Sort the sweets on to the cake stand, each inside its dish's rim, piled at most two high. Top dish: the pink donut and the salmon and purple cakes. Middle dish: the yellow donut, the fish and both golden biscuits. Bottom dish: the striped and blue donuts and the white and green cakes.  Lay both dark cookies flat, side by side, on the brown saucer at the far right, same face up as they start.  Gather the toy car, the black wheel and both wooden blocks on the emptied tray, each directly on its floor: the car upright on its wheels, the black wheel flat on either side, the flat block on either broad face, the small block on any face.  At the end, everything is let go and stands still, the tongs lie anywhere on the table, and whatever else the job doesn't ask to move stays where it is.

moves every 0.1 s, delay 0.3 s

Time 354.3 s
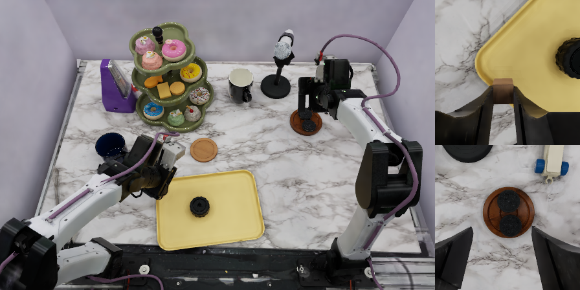C559 R574709412496570571600500505075 L462726347531586540582497442024

L519488516513501492490
L520489514513501492490
L520489513513502493490
L521489513513502492490
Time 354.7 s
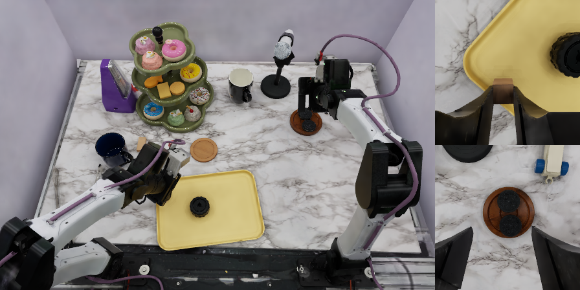C559 R574709412496570571600500505075 L464728345531586540580499440024

L519487515512501492490
L518486517512500492490
L517484519512500492490
L517484519512500492490
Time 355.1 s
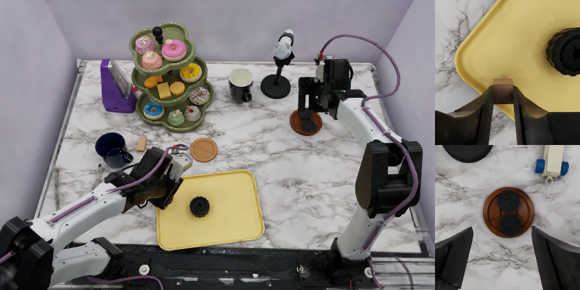C559 R574709412496570571600500505075 L465730343531586540579500438024

L517484519511500491490
L517484518511500491490
L516485517511500492490
L513487515509500493490
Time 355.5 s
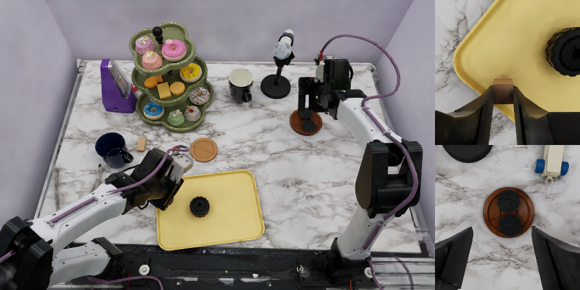C559 R574709412496570571600500505075 L466730343531586541579501438024

L510491512507500495490
L506494510505500496490
L504497507503500498490
L502498504
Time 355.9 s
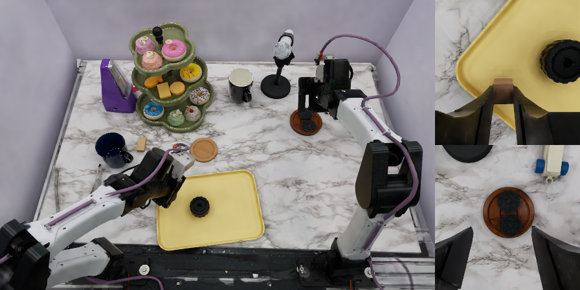C559 R574709412496570571600500505075 L468727345535582546579500438024

hold
hold
hold
hold
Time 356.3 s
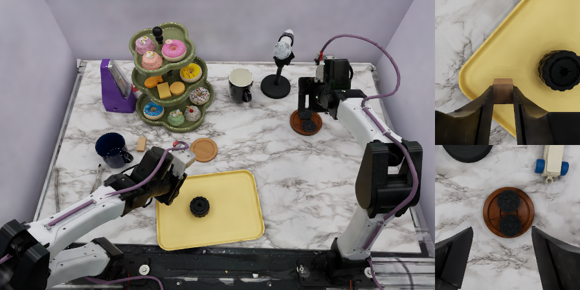C559 R574709412496570571600500505075 L470726347538579549579500438024

L499506500
L499511500
L499514500
L499515499
L499513500
L500508501
L500508501
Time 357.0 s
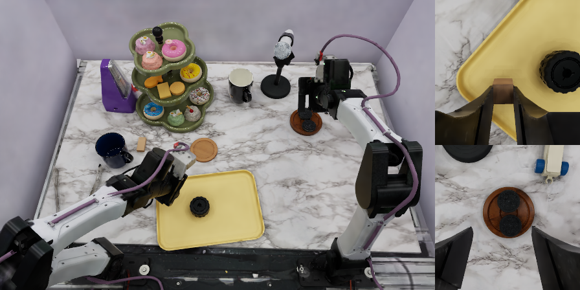C559 R574709412496570571600500505075 L470729347537580548579500438024

L500509501
L500509501
L499509500
L499505500
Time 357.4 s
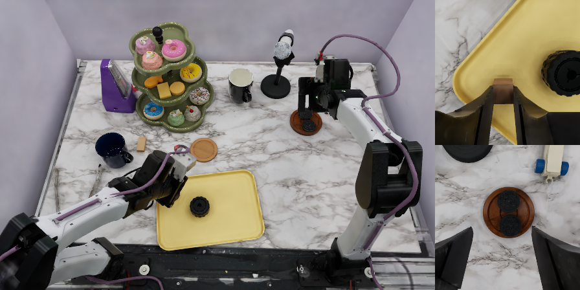C559 R574709412496570571600500505075 L470731347538579548579500438024

L499503500
L499502500
L499503499
L498503499
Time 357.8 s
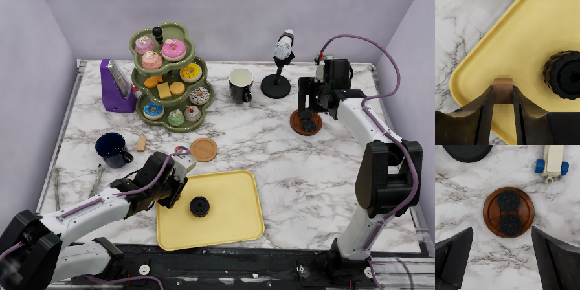C559 R574709412496570571600500505075 L470733347538579548579500438024

L498503499
L499502499
hold
hold
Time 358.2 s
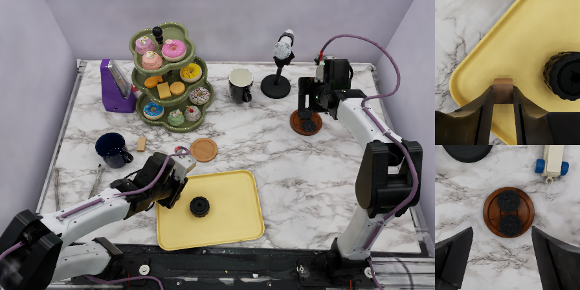C559 R574709412496570571600500505075 L470733347538579548579500438024

L499500500500500500514
L499500500500500500514
L500500500500500500514
hold
hold
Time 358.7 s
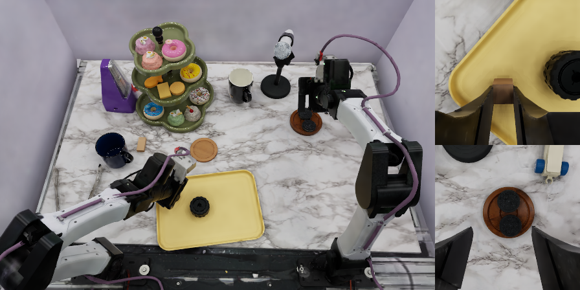C559 R574709412496570571600500505075 L470734347538579548579500438029

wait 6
L499489499
L498478498
L496463499501494499500
L496449501502489498500
L494449509503481498500
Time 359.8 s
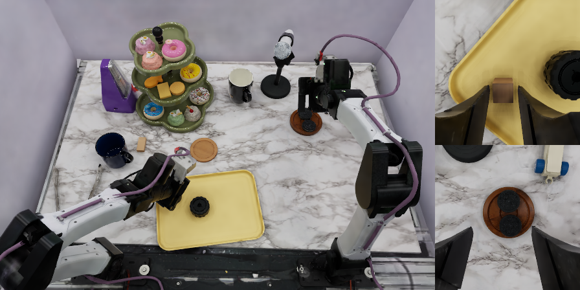C559 R574709412496570571600500505075 L470733346537579548579500438036

L491458511502476499500
L488472515501473500500
L486480519501471500500
L486484524503470499508
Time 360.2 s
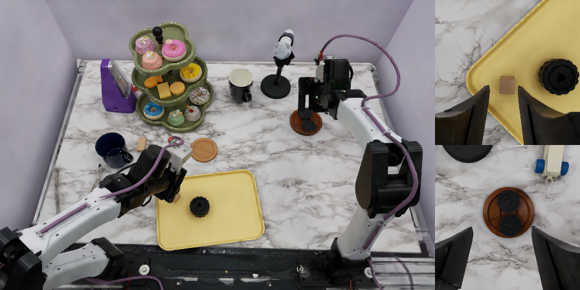C559 R574709412496570571600500505075 L470718350534574557586500449036

L486485528504469499508
L486487530506469499509
L486487532507468498500
L485488532508468499507
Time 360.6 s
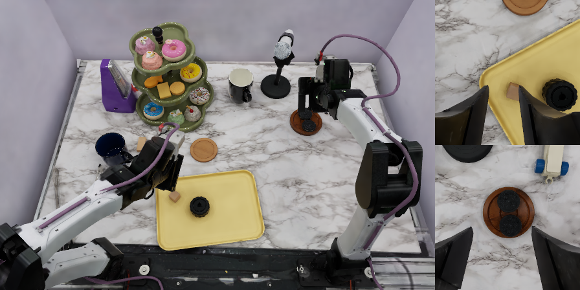C559 R574709412496570571600500505075 L467715355520574564595501469041

L486487533510467498505
L485486535511467499507
L484487534512467499500
L482489533512467500506
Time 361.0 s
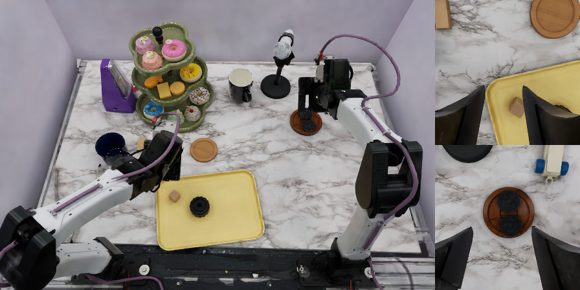C559 R574709412496570571600500505075 L463716363499572569600503498051

L481490532512467500500
L480491531512467501500
L478492529511467502500
L475495525510467504500
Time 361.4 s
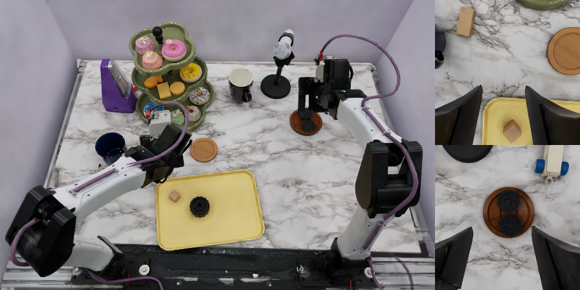C559 R574709412496570571600500505075 L460716371479567571597503526057

L473497522508467505500
L470499519507467507500
L468500517506467507500
L465501515506468508500
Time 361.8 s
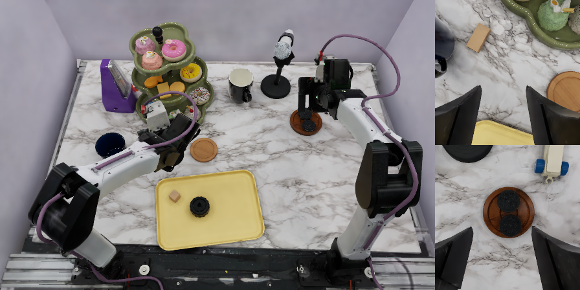C559 R574709412496570571600500505075 L458717380462562568587500549057

L463503512505468509500
L462503508504470510500
L464502504503474510500
L467500500503478510500
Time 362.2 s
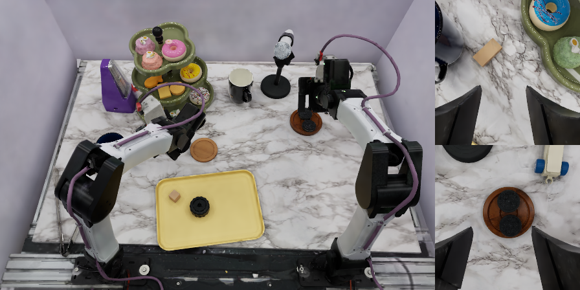C559 R574709412496570571600500505075 L451721388440558555566499575057

L473495496502484509500
L478493497501488509500
L480492497500490508500
L481493498499491508500
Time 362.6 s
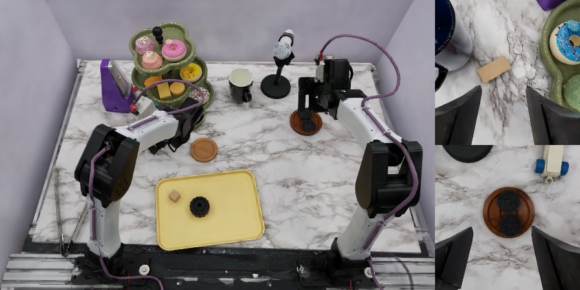C559 R574709412496570571600500505075 L445725392428555543550498587057

L481494498499492508500
L481495497498493509500
L483494497498493509500
L484493497498494508500
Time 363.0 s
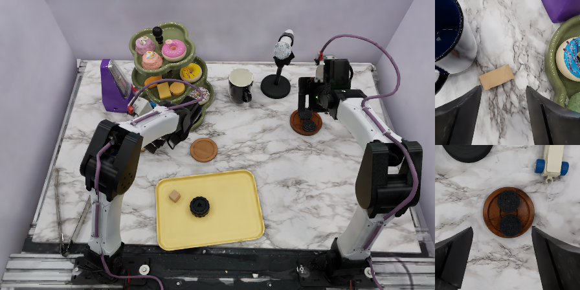C559 R574709412496570571600500505075 L441727393423553536540497592057

L486491497498496508500
L487490495498497507500
L489489495498498507500
L490489496498499507500
